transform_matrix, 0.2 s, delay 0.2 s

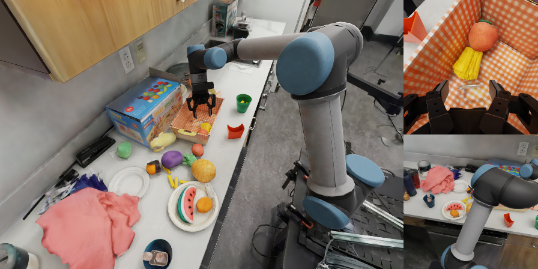R 600 -142 70, -26 34 -91, 80 60 0, 60. Camera 342 486 685, 26 -62 -74, -92 -39 0
matrix: -0.539 0.802 -0.257 0.600 0.727 0.598 0.338 -0.142 0.425 -0.005 -0.905 0.070; gripper: 0.060

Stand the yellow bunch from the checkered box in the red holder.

matrix: -0.537 0.805 -0.253 0.588 0.730 0.594 0.337 -0.127 0.422 -0.004 -0.907 0.039
